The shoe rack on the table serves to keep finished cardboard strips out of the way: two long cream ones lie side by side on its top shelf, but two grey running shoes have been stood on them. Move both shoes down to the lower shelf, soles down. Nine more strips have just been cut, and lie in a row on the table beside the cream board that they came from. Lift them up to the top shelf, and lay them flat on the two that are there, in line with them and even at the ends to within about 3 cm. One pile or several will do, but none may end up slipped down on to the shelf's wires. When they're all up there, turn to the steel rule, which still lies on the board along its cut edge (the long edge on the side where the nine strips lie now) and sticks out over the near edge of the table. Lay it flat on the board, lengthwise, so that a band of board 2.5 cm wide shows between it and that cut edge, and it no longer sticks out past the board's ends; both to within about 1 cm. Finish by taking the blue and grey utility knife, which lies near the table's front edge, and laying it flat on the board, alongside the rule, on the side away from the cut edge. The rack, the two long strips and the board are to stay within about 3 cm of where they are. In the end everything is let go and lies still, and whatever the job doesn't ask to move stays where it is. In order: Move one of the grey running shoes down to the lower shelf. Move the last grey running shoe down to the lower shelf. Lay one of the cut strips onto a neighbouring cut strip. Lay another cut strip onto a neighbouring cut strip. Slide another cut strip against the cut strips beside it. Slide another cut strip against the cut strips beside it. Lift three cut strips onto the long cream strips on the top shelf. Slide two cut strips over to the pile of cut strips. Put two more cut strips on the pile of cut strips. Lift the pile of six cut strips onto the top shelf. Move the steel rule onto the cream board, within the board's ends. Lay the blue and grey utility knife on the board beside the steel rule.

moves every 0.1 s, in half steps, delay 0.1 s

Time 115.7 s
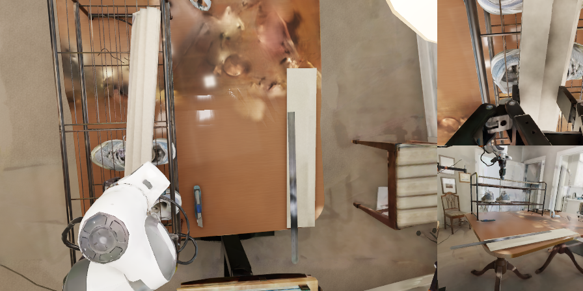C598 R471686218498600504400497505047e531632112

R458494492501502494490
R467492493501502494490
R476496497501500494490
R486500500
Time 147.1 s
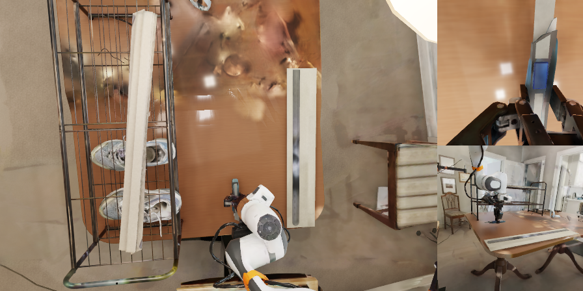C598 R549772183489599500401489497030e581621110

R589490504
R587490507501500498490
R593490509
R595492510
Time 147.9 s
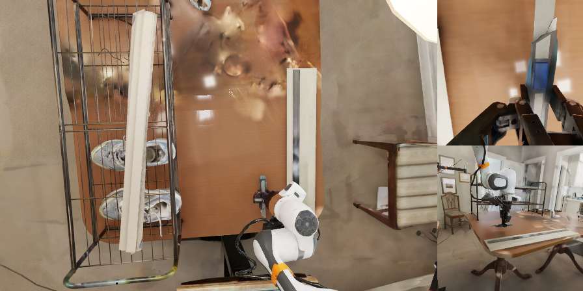C598 R576771186490599500401490498030e590622107

R588502515499500502490
R589504516
R586504516
R588504517499502502490
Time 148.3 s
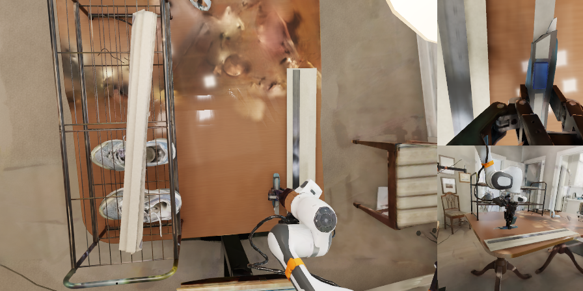C598 R589771188490600500400490499030e595623106

R590504518
R585504518
R588504517
R590506518
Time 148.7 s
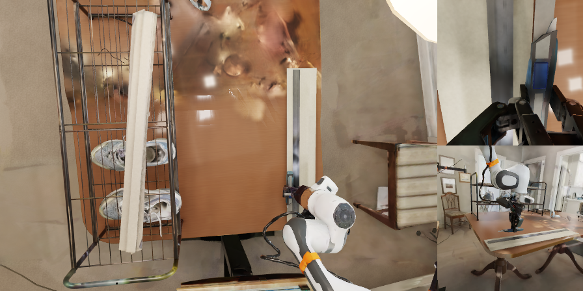C598 R603771190490600500400490500030e600626106

R586506516
R588506517502500501490
R592508520
R575508516
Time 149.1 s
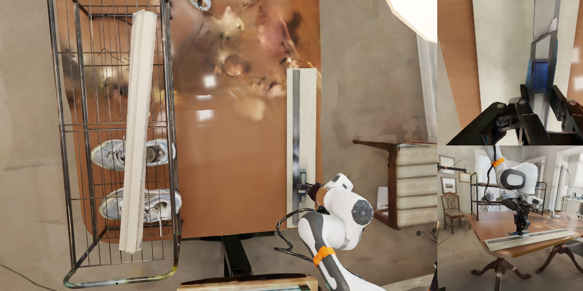C598 R616771192490600500400490501030e605629106

R554518512
R534528510
R517532506
R511530505
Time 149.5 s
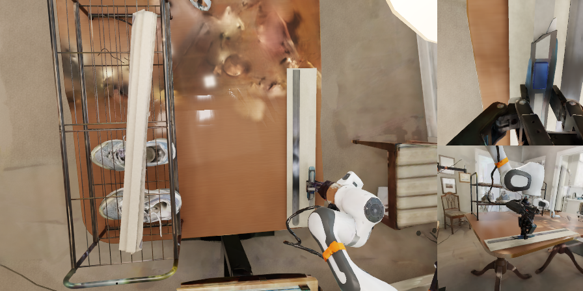C598 R624774194489599501401489501030e609632106

R510524504
R510516504
R510510504
R510506504
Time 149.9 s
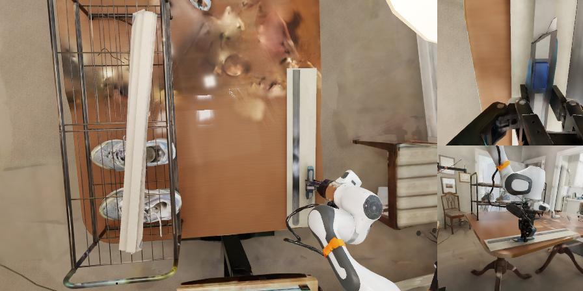C598 R624776194488599500401488502030e610634107

R510504504500498496514
R508502503500498496513
R508502503500498496513
R503500502499498497508
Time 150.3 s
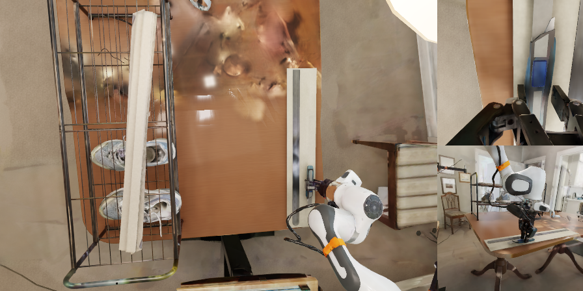C598 R625776194489599500401489502040e610635108

R502474501
R501446498
R508416484499500497506
R512392465499500497505
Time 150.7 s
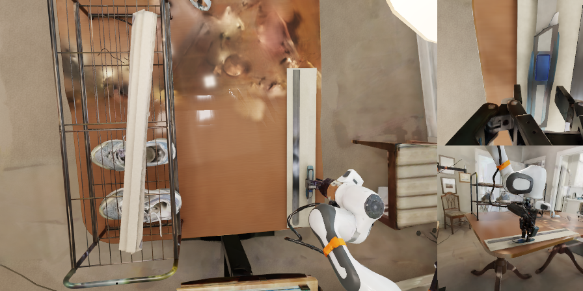C598 R626774196490600501400490501045e609633107

R520376437498500496514
R525370412498500496510
R526368394498498496517
R526370387496498495509
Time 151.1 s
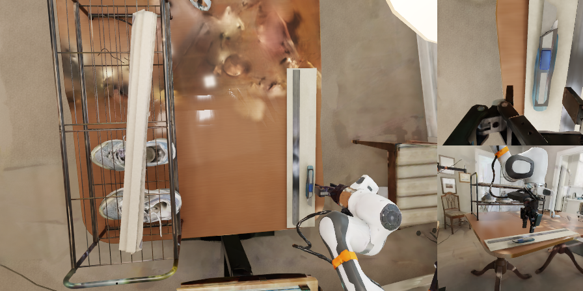C598 R633756191494600502400494500061e604623098

R524372383496498495527
R521374383496498495520
R520376385497498493518
R521378388497498493508
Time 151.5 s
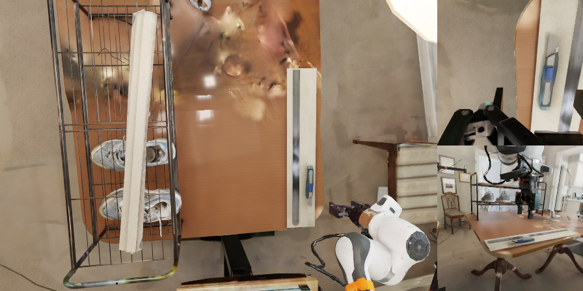C598 R640740180498600501400498498085e596613088

R506416412
R493452436
R482486458
R480502471
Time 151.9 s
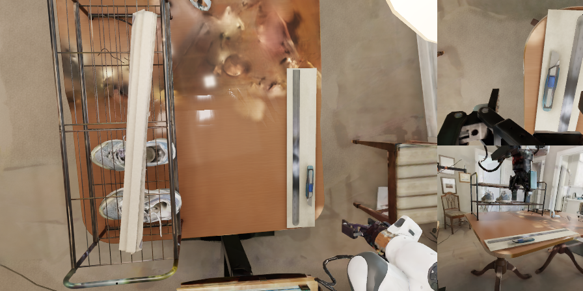C598 R644726171502600501400502497088e586607080

R482506477
R487502483
R493496489
R497494493
